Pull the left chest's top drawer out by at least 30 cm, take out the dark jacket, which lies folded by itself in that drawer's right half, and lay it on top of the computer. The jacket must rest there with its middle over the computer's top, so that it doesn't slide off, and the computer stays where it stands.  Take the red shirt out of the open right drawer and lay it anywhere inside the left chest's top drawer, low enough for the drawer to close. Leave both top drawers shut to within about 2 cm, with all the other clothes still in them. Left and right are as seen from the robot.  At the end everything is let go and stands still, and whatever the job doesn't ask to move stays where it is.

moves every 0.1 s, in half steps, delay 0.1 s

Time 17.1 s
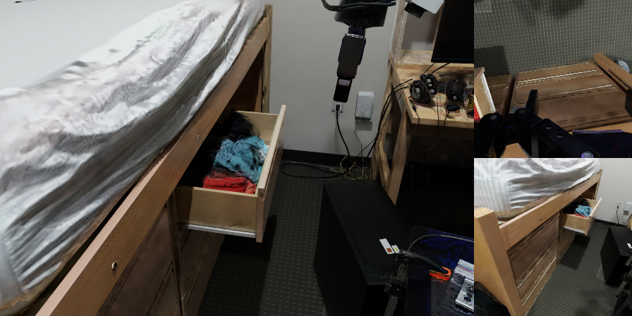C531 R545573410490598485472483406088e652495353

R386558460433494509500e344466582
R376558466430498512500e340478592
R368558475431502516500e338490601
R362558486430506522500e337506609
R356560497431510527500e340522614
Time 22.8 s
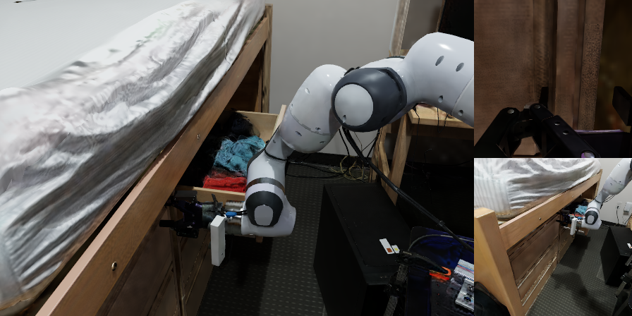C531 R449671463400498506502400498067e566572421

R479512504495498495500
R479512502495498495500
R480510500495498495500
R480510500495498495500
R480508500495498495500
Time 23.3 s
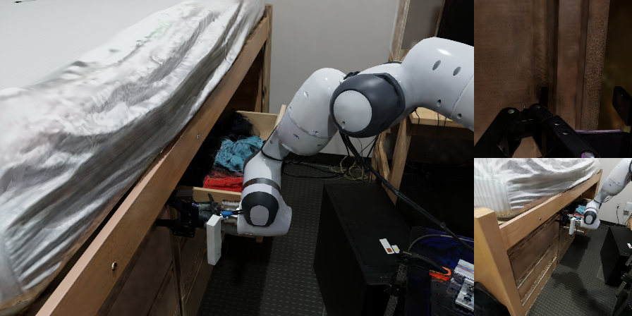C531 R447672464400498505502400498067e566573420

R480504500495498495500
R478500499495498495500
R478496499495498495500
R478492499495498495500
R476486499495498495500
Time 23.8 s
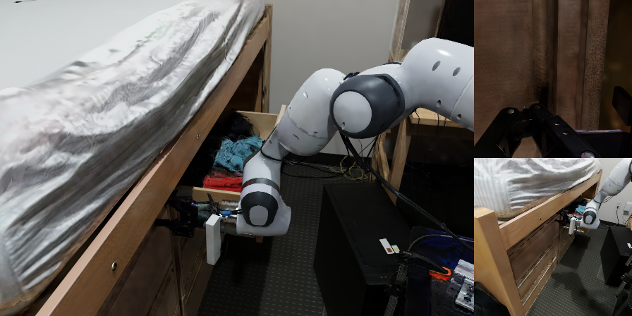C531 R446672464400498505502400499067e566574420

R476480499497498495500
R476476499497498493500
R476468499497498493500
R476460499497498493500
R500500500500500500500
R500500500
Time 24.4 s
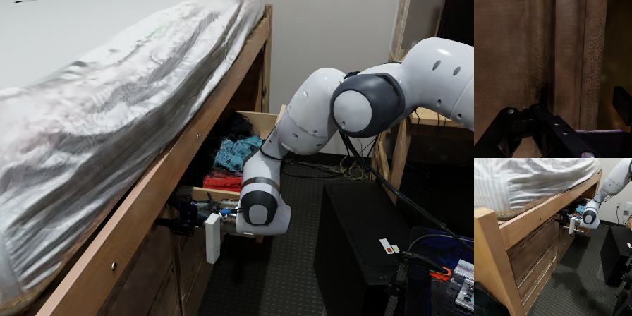C531 R446671465400498505502400499067e566573420

R502514498
R502514498
R492508498498500498500
R482500496497498493500
R482492496497498493500
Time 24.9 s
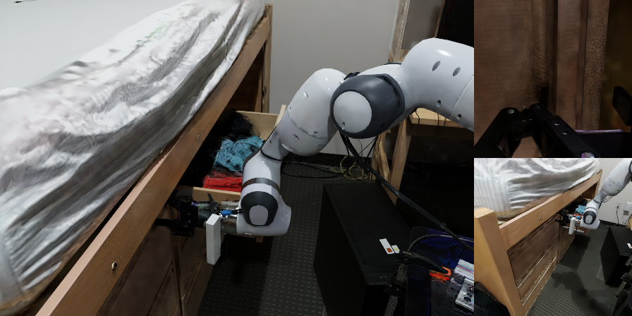C531 R446672465400498506502400499067e566574420

R482486496497498493500
R482478496497498493500
R482472496497498493500
R482460496497498493500
R482452496497498493500
R487444493497498493500
R489434494
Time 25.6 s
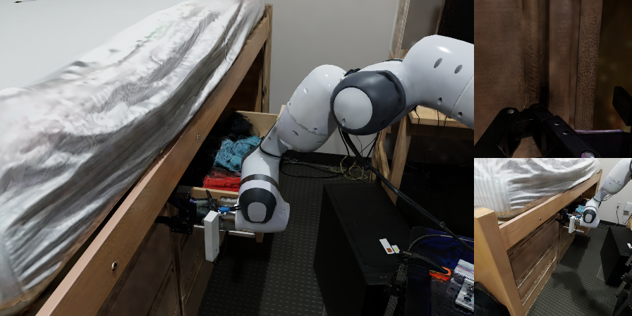C531 R445670465400499506501400499068e566572420

R496424491
R504414491
R517414487
R528414485
R538418483499496506500
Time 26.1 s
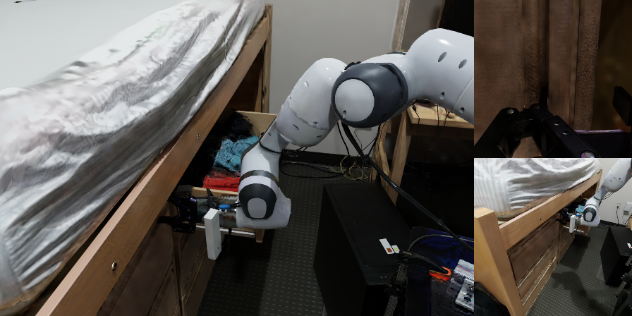C531 R447670465400503507497400500068e566568420

R544422483500496508500
R553434480500496508486
R560448478500496508486
R560464478502496509468
R553470478502494511478
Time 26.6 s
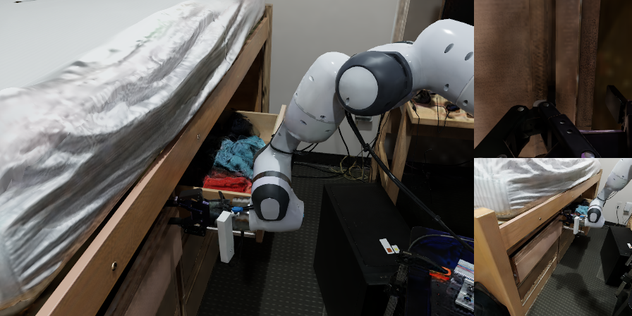C531 R456671463400504508496400501053e568565422

R541476480503494507479
R530478482503494507466
R520478484502492509476
R515486485503492507477
R511482486502492509486
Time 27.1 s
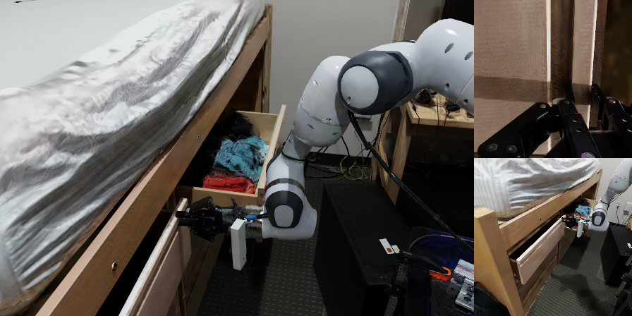C531 R463675462400503508497400501022e569565424

R507482485501492506486
R507488487501494504478
R507494487501494504478
R507500487501494504478
R507506485502494502490
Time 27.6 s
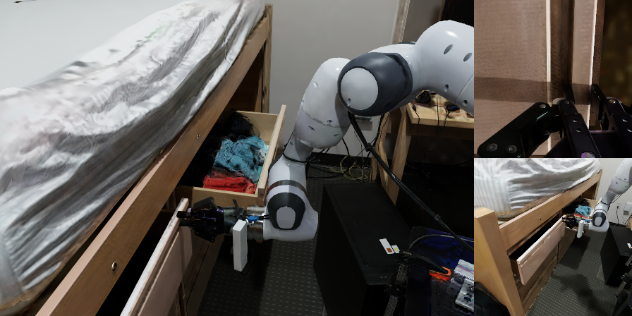C531 R463675462400502508498400501022e570566424

R507510485502494502490
R507510487502492502490
R507510487502492500490
R507510487502494500490
R507512487500494498490
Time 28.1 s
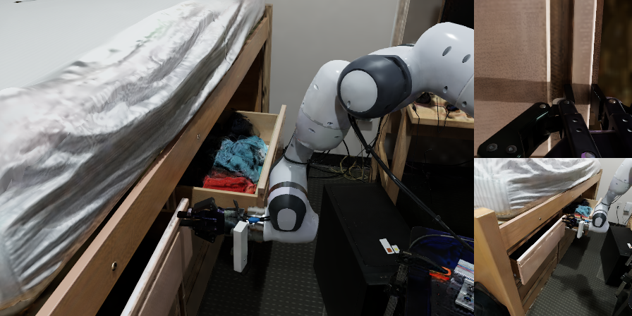C531 R464675462400500508500400501022e570567424

R507512487500494498490
R507512487500494498490
R507512487500494498490
R507510487500494498490
R505510487
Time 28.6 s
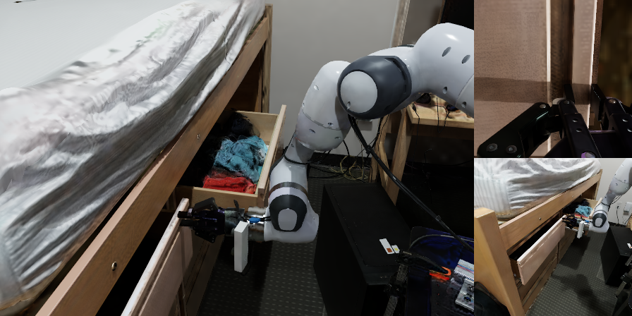C531 R464675462400499507501400500022e570567425

R517512485
R530512482
R553512478
R577512473
R598512469499494496490
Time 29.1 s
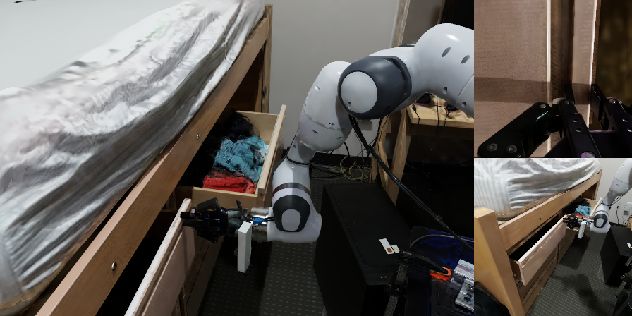C531 R466675461400498506502400500022e571567425

R613512466499492494490
R605512466498492491490
R607512467498490489490
R605512466498486487490
R605512466498484487490
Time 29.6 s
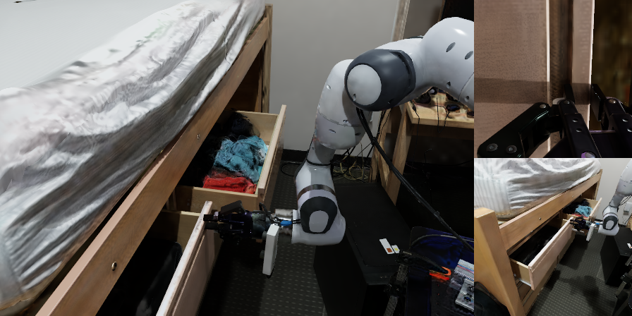C531 R482675458400495500505400500022e575565429

R609512465500482488490
R610512463500482488490
R612512464500482490490
R582512470500488490490
R580510469500486490490
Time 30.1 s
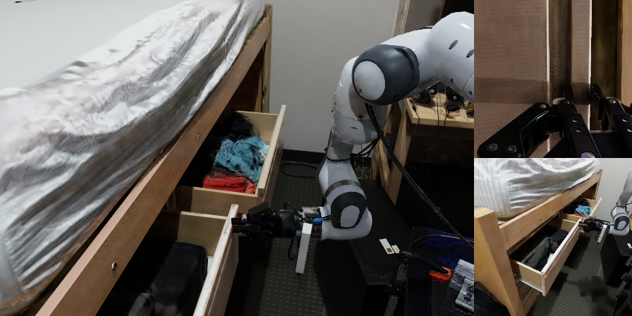C531 R501675455401496489504400500022e580562432

R580510469500482490490
R586510467500476490490
R567510471500482490490
R574510468500480490490
R578510467500478492490
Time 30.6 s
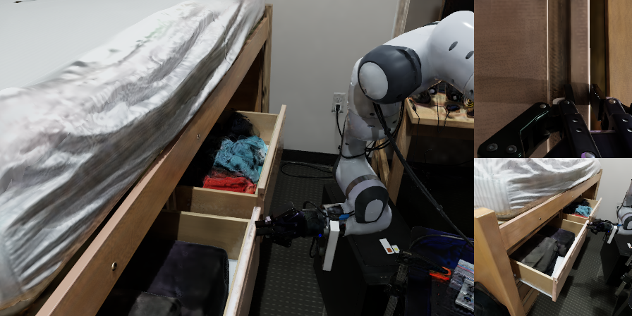C531 R515675452402497478503400500022e584562435

R583510466502474492490
R589510465501470494490
R593510464501466496490
R576510467500470498490
R572508468500470498490
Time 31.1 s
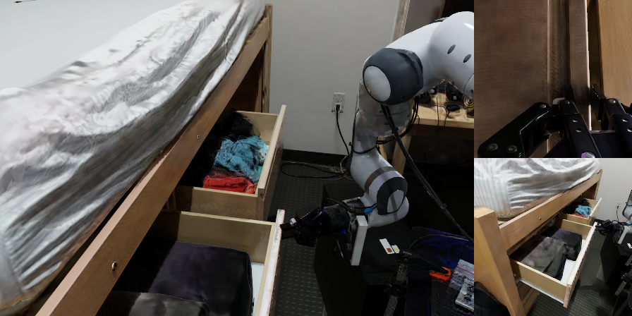C531 R532675449407499464500400501022e587562437

R566508469502470498490
R557508469502472498490
R551508470502472500490
R536508473502478500490
R523508476502482502490
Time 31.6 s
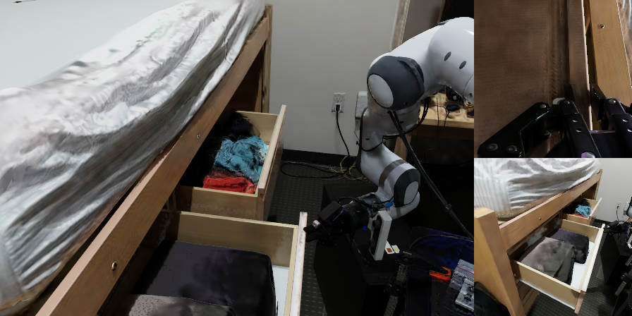C531 R546675446413500451499400501022e590565439

R513508478502484502514
R506510481502486502506
R513504488502488500517
R519494506504494503510
R526482524504498501517
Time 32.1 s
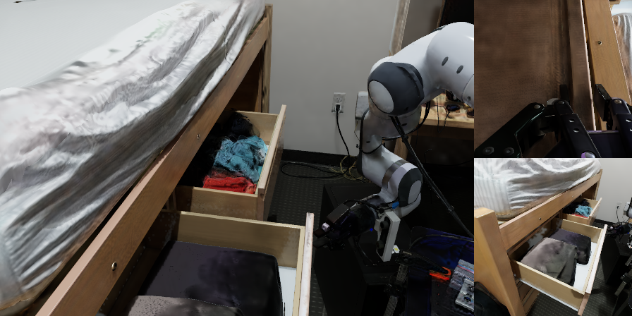C531 R551677442417500444499400502035e591567439

R532470535505500503509
R525456536513498498516
R517446534520494494508
R505434526531490486512
R492422517541486480506
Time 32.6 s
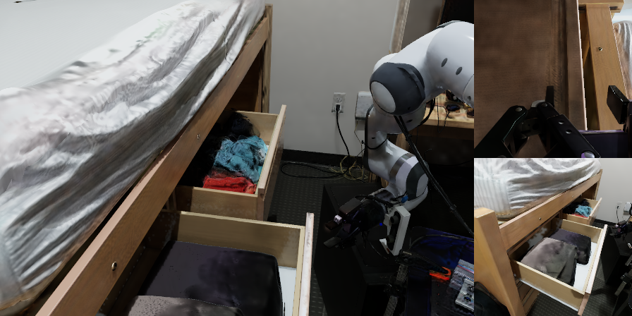C531 R559674445420505441496400497058e590563438

R483418505548484473511
R476414497553482470507
R477414491553482470511
R480416488553484470506
R480422486553486472511
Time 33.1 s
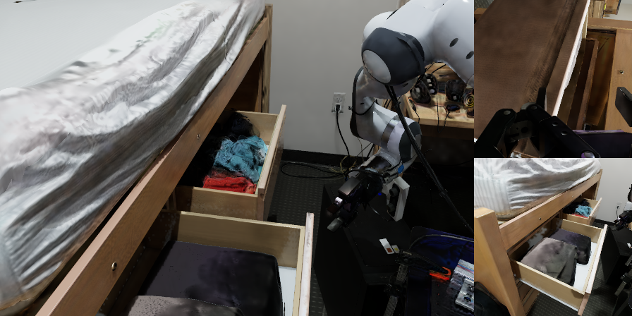C531 R558664446433536435481407468076e581543426

R480428486552486474506
R473434482552486476511
R467440481552486478505
R446450475552486478500
R429458467550486478500
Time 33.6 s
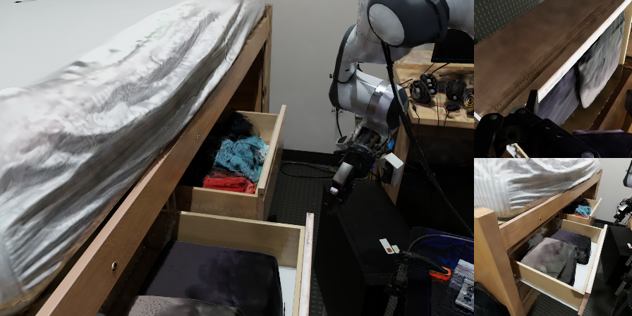C531 R555657444452566442473426438087e575523405

R414470462546488477500
R406480460544490476500
R425482468534496484500
R428486473534496484500
R429490477534496484500
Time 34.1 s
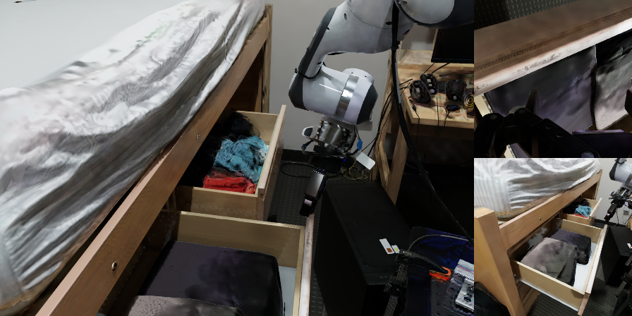C531 R541657438469584456472448419087e573513387

R440488484529498488500
R429488477531496486500
R419490475534494484500
R431488480529496488500
R423490478529496488500
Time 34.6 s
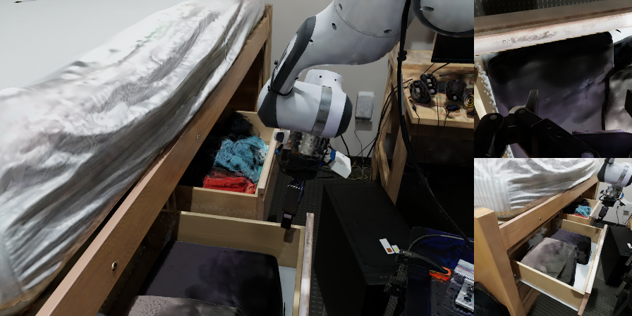C531 R531659434483594472475468409087e571513375

R424494482529496488500
R427496489529498488500
R442498496522500492500
R449500500520502494500
R456500503520502494500
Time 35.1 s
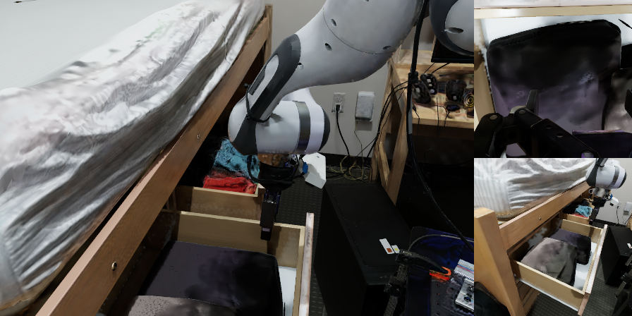C531 R520660429494599485480484403087e569514364

R458498506517504495500
R456496503517504497500
R459494502515504499500
R462492505515504499500
R464492505513504498500
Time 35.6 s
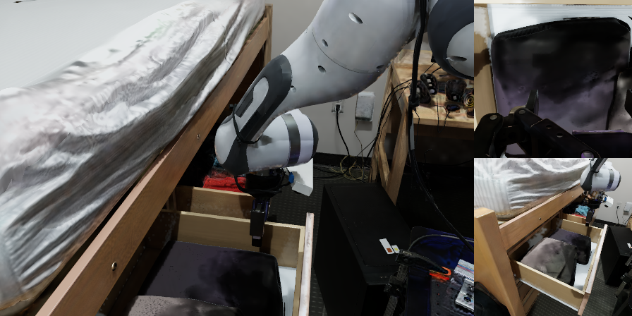C531 R515661428499600493483493402087e566518359

R464490505512504500500
R467490503512504500500
R471490504510506502500
R476488505507508504500
R480488506505508505500
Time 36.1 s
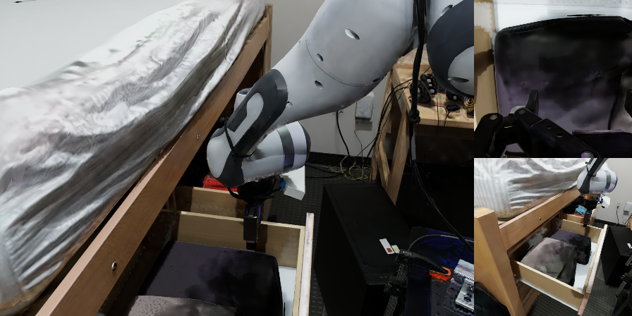C531 R513662427503600498485499401087e564520356

R482486509505508507500
R482486507503508507500
R481484504503508507500
R484486501501506506500
R486488497501504504500
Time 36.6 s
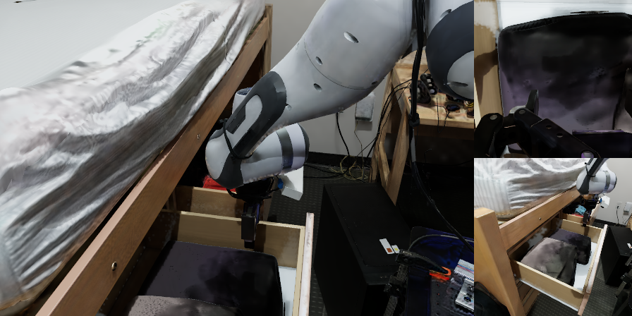C531 R511661429502600500483501401087e564521355

R493492494
R497494493
R499496494
R501496496
R503498496
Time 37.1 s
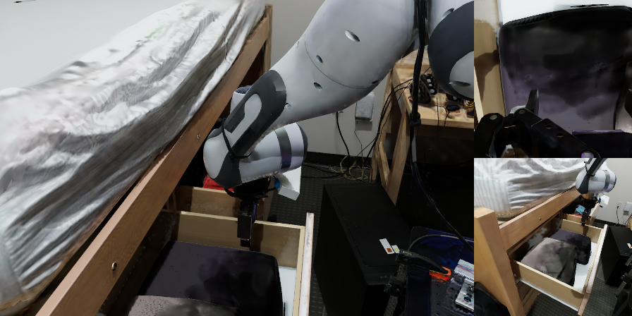C531 R510660429501600501482501402087e564521355

R505500497
R505500497
R505502497
hold
hold
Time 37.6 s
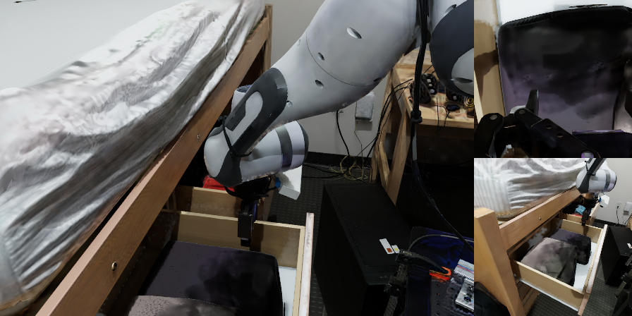C531 R510660428501600501482501402087e565520355

hold
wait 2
R478522506499498504500
R457542512500498508500
R439562520502496511500
R446558526503496507500
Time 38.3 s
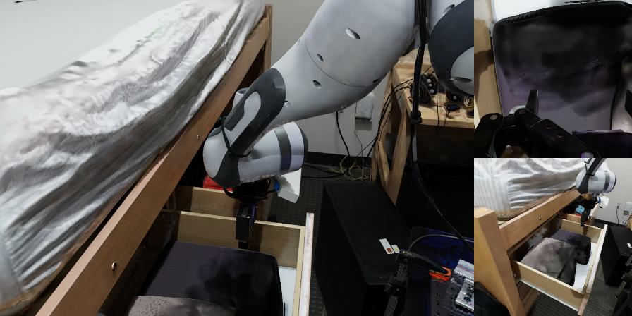C531 R508662427497600500481499402087e564521356

R442570533505494505500
R437578536505494505500
R427588536505494507500
R442578533505494505500
R442584533505494505500
